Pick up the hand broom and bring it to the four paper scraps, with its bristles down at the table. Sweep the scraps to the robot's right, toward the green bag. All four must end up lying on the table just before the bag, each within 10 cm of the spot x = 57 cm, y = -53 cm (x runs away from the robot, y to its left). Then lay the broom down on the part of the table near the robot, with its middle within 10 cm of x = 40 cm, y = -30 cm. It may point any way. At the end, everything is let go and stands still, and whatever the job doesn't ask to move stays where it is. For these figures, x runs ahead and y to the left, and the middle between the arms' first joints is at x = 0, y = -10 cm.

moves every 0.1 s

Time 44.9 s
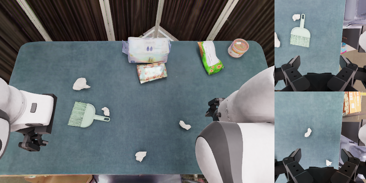C567 R557638275502600498502498400085e557553159 L432638277500600497502497400085e432552161

R493504502501494500500
R487507504503489500500
R478512506503482500500
R472517505502477500500
R469522505500474500500
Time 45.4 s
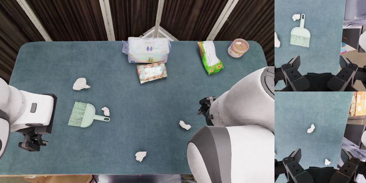C567 R552639278502600501518501402085e559552160 L432638277500600497502497400085e432552161

R468524506499473500500
R468525507499473500500
R468526508498472500500
R467525508498472500500
R467525508498472500500
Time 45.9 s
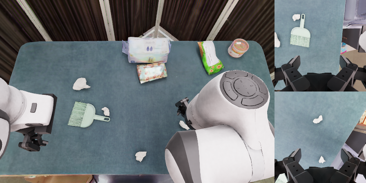C567 R541646280502600502550501413085e562550166 L432638277500600497502497400085e432552161

R467525508498472500500
R467524508499472500500
R467523508499472500500
R467522509499472500500
R467522509498472499500
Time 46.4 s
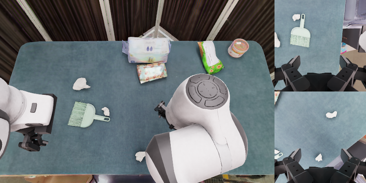C567 R529653283501600503576502435085e563547175 L432638277500600497502497400085e432552161

R467522510498472499500
R467521511498473499500
R466522512499473499500
R466522512499472499500
R466522512499472499500
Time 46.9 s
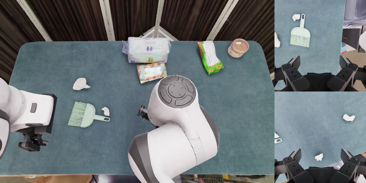C567 R517659286500600504594501465085e561545186 L432638277500600497502497400085e432552161

R467522512499472499500
R467522512500472499500
R467522512500472499500
R467522511500472499500
R467522511501472499500
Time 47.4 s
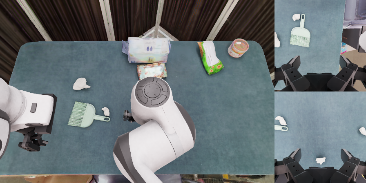C567 R506665289499600505600501499085e556544196 L432638277500600497502497400085e432552161

R466523511501472499500
R466523511502472499500
R466523511502472499500
R467523512502472499500
R467523512502472500500
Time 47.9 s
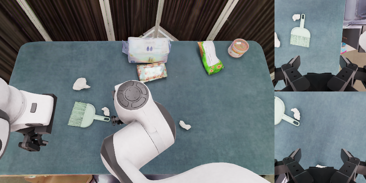C567 R494672292496600508595501533085e550545205 L432638277500600497502497400085e432552161

R467523512503472500500
R467523512503473501500
R466523511504473502500
R466523510504473502500
R465523509503473504500
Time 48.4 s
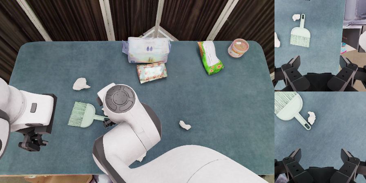C567 R483678296491599512578499563085e544547214 L432638277500600497502497400085e432552161

R465523509503474505500
R465522509503474506500
R466522510504475506500
R467523510504475507500
R468523511504476508500
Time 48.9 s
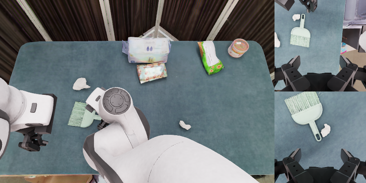C567 R471684298479597513553499585085e538551221 L432638277500600497502497400085e432552161

R478518509502483506500
R480517509502485506500
R481515508502486506500
R480513507502486507500
R485512506501489505500
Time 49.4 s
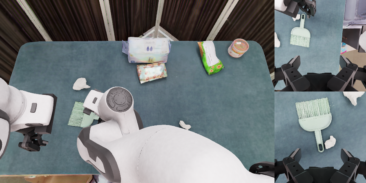C567 R465688300470595512535499594085e536554228 L432638277500600497502497400085e432552161

R487511506500491505500
R488510506500492505500
R487510505501492506500
R487510505501492506500
R487511504500493506500
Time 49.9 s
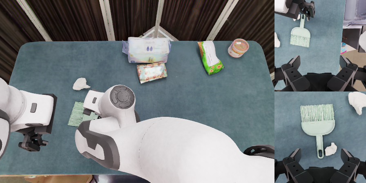C567 R461689302464593510525499597085e537556233 L432638277500600497502497400085e432552161

R488511504500493505500
R490509504500495504500
R492507504500497503500
R494506502500498503500
R495505501
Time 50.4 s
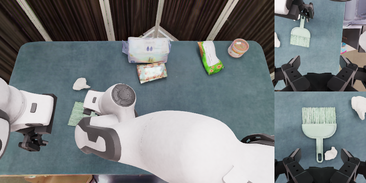C567 R459691302461592508520499598085e538558237 L432638277500600497502497400085e432552161

R496505501
R497505501
R498505501
R498503501
R499502501
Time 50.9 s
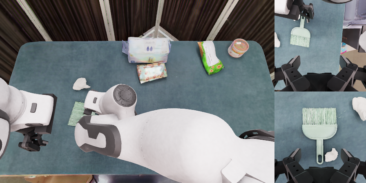C567 R459692303460591508519500598085e538559238 L432638277500600497502497400085e432552161

hold
hold
hold
hold
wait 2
R496510500500500499460
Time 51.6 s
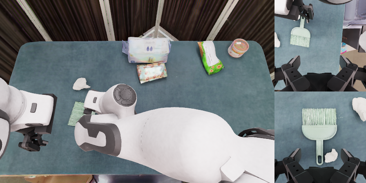C567 R458692303459591508519500598085e538560240 L432638277500600497502497400085e432552161

R492519500500499499460
R489526500500499499460
R490524500500499499469
R492524502500498499485
R495522503500498499494
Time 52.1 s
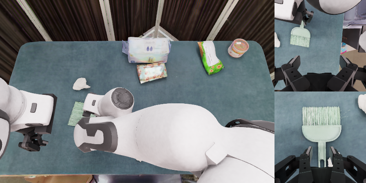C567 R456699302459591507519501598038e536563244 L432638277500600497502497400085e432552161

R496519504
R497517504
R497515504502498498500
R497514503502498498500
R497512503502497498500
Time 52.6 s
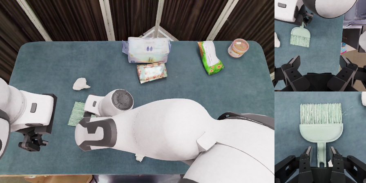C567 R455703302458591506519502598038e535567247 L432638277500600497502497400085e432552161

R498512502502497498500
R499512503502498498500
R499510503502498498500
R499508503501498498500
R499506503501497498500
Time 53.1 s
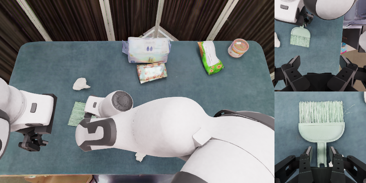C567 R455706302459591507519502598038e535568249 L432638277500600497502497400085e432552161

R499504503501497498500
R499504502501498498500
R499504502501498498500
R499504501
R499503500
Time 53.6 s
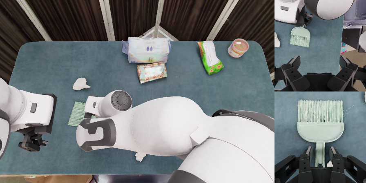C567 R455707303460591507517500599038e534569249 L432638277500600497502497400085e432552161

hold
hold
hold
hold
hold
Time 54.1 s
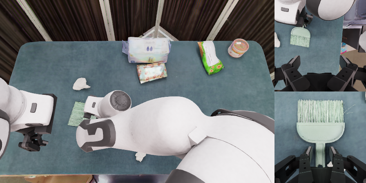C567 R454707303460591507518500598038e533569250 L432638277500600497502497400085e432552161

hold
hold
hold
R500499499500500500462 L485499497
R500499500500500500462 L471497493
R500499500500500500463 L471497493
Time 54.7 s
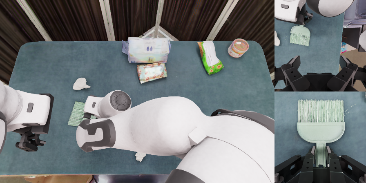C567 R454707303460591507518501598021e534569249 L429638277501600497503497400085e433552161

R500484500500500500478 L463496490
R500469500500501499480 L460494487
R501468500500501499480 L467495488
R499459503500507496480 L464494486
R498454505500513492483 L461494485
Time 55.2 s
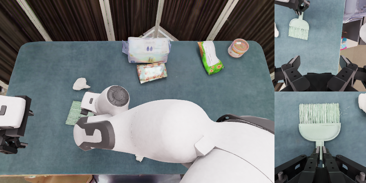C567 R453700305462592507522502598004e533565245 L416638275501600498504498400085e433553159

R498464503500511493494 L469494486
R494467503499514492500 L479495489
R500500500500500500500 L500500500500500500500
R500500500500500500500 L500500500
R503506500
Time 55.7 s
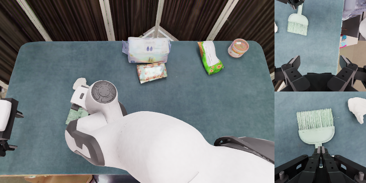C567 R452692305468594509530501595001e529560236 L410637274501600498504498400085e434553159

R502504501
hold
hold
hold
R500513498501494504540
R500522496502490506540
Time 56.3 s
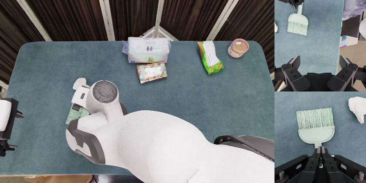C567 R452693306468594509529501596001e529561237 L410637274501600498504498400085e434553159

R501527495502490507540
R502529496502493506528
R502525496501495505516
R500520496501496504500
R498514496501497503500
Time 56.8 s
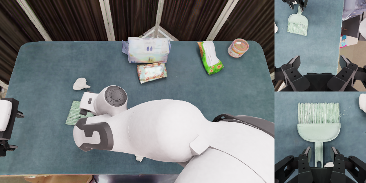C567 R453703305461592507518500598043e533567246 L411637274501600498504498400085e433553159

R498511496501498503500
R497509497501498503500
R498507498501499503500
R499507499
R499508499
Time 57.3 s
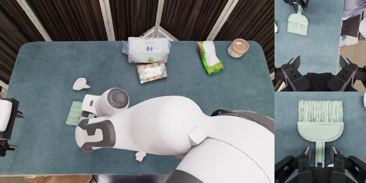C567 R452706304460591507517500599043e533569249 L410637274501600498503498400085e433553159

R499506499
R498504499
R498502499
R497501500
R498500500
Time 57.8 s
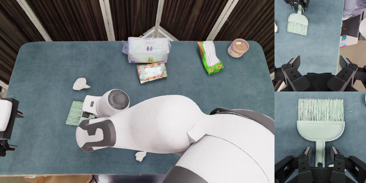C567 R452707304459591507516500599043e533570250 L410637274501600498504498400085e433553159

hold
hold
hold
hold
hold
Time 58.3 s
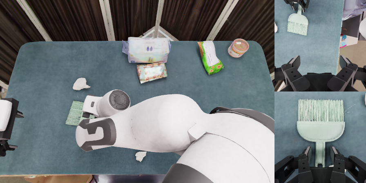C567 R452707304458591507517500599043e534570251 L410637274501600498504498400085e433553159

hold
hold
R500500500500500500460
R500500500500500500460
R500500500500500500460
R500500500500500500473
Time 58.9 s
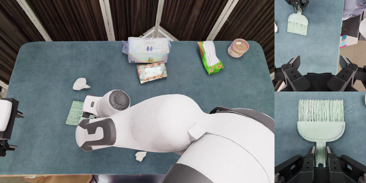C567 R452707304458591507517500599020e534570251 L410637274501600498504498400085e433553159

R500500500500500499480
R500500500500500499480
R500500500500500499480
hold
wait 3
R500484500
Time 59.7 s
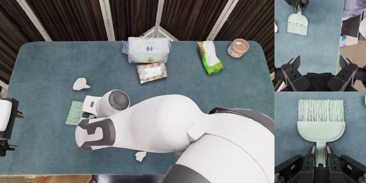C567 R452707304459591507516499599020e533570250 L410637274501600498504498400085e433553159

R501468500
R498455503498508496490
R497445507497515493490
R495448508497521489490
R492455508497523488490
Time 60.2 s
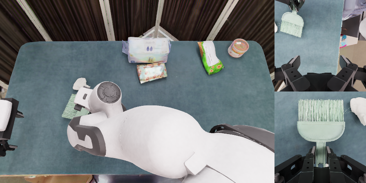C567 R450694307466593509530501595020e529563240 L410637274501600498504498400085e433553159

R492467508496524488490
R494478510495524488490
R497486514494524487490
R498489517494525487490
R497490519494525488490
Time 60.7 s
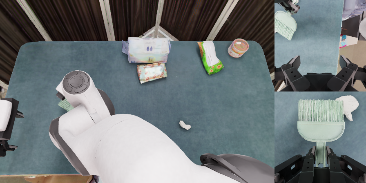C567 R446684308482598509558503581020e522561230 L410637274501600498504498400085e433553159

R495492520493525489490
R494494520493525489490
R494496522493525489490
R494497523493526489490
R494497524492526489490
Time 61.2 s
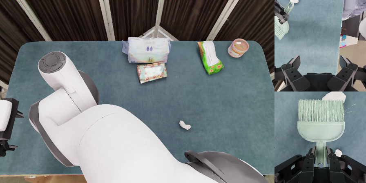C567 R442678312494600501581505559020e517564232 L410637274501600498504498400085e433553159

R494497524492526490490
R494497524492526491490
R493497524491527492490
R491498523490527494490
R490498523489528496490
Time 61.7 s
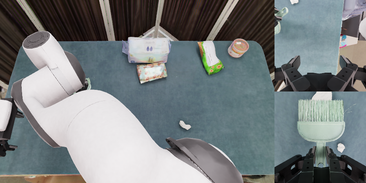C567 R438674316501599490595502531020e512572237 L410637274501600498504498400085e433553159

R490498523489528497490
R492498524489528497490
R493498525489528498490
R492498525489529499490
R492498525489529499490
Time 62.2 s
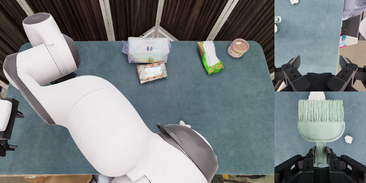C567 R433671321497597477600502498020e508582245 L410637274501600498504498400085e433553159

R492499525489529500490
R492499524490529500490
R493499524490529501490
R493498524490530502490
R493498523490530503490
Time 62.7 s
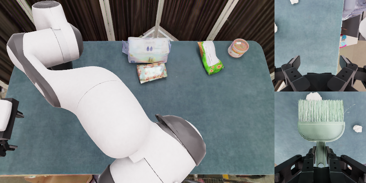C567 R428669326488594469595502468020e508591251 L410637274501600498504498400085e433553159

R494497523490530504490
R495497523490530504490
R495497523491530504490
R494498524492530505490
R493499524492531505490
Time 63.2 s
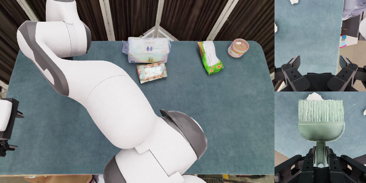C567 R423666332470590468577502436020e510595255 L410637274501600498504498400085e433553159

R494500523492531506490
R495501522492531506490
R497501520493531506490
R499499518493531505490
R500497515493531505490
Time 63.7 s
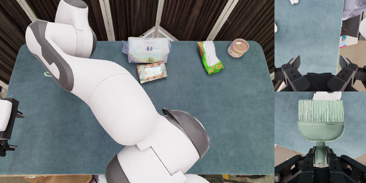C567 R416666340452585477549504413020e511594255 L410637274501600498504498400085e433553159

R501495513493530505490
R502495512494530505490
R502496512495530505490
R501498511495531505490
R501498510495531504490
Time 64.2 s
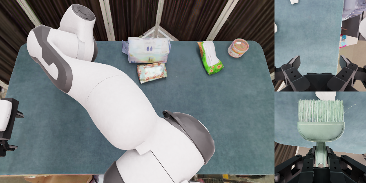C567 R411664346440580493516504401020e511589252 L410637274501600498504498400085e433553159

R502499510496530504490
R502499511496530504490
R503500512497530503490
R503500513497530503490
R503501514497531503490
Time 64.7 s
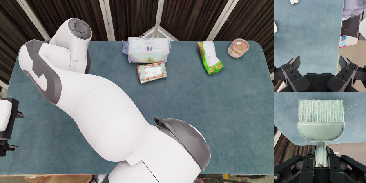C567 R407663350437576512484503401020e508586248 L410637274501600498504498400085e433553159

R503501515498531503490
R504503515498530502490
R504505515498527501490
R506507515498522501490
R507510516499519500490
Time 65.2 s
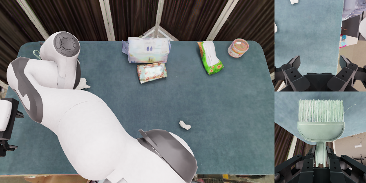C567 R403662353442574533451500413020e502587242 L410637274501600498504498400085e433553159

R508512517499517499490
R507513518500516499490
R506513518500515499490
R504512518501513499490
R505511516501510498490
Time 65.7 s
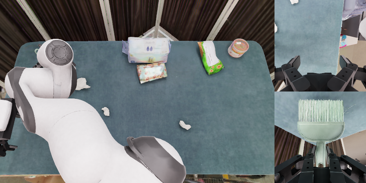C567 R402664355447574540438498422020e498590239 L410637274501600498504498400085e433553159

R507509515501507498490
R508508515501505498490
R509506514501504498490
R509507514501504498490
R509507513500504498490
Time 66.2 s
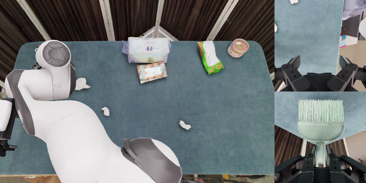C567 R402664356449575543436499424020e497592239 L410637274501600498504498400085e433553159

R508507511500503499490
R506505508
R503503506
R501500502
R498498499
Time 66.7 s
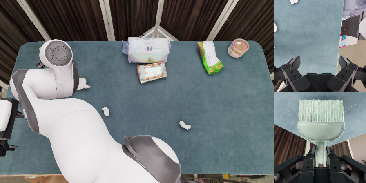C567 R404666359451575544434500425020e497593241 L410637274501600498504498400085e433553159

R498498497
R498499497
R500499498
hold
R502499499
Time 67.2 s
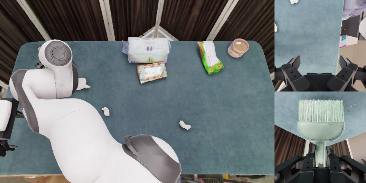C567 R404666359450575544434499425020e497593241 L410637274501600498504498400085e433553159

R501499499
hold
R501499499
R504510496
R507521493500500499490
R510534491499499498490
R512543490
R517535482499498497490
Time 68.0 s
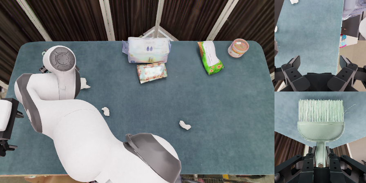C567 R405673357450576543434499425020e498593241 L410637274501600498504498400085e433553159

R521524474499498497490
R525513464499496497490
R528505455497494497490
R528502454496493497490
R533502451496492497490
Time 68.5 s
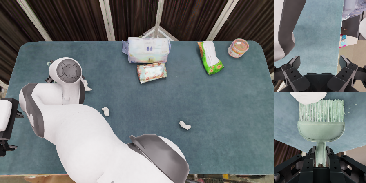C567 R409678348451577541437501422021e500588240 L410637274501600498504498400085e433553159

R537502451497492497490
R538502452497492498490
R541502451497490498490
R543501452498489499490
R544501453499488499490
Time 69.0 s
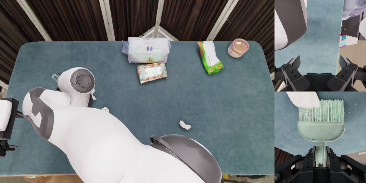C567 R419679332448579532448501415021e510574238 L410637274501600498504498400085e433553159

R546501454499487499490
R547501455499486499490
R547501456499485499490
R548502456498484499490
R549502457498482500490
